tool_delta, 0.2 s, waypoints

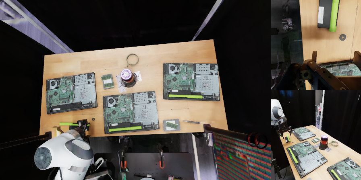R -331 764 -97, 0 99 13, -4 -13 99, 70. Camera 861, -8 98 17, 100 8 0

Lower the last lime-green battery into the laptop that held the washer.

R546510505499499504499
